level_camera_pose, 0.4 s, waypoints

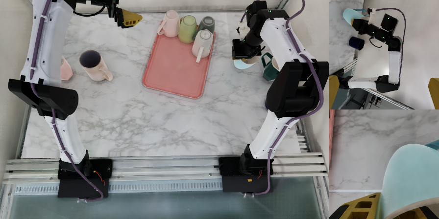R 301 714 462, -2 99 12, 100 2 2, 7. L -60 432 461, 94 32 13, 27 -92 26, 93. Camera 810, 0 95 32, 100 0 0
R575678365498599512600502502007 L485608365594532513527408526093

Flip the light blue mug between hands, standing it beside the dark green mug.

R576681362500600507600500502000 L485607365594531513527407525093
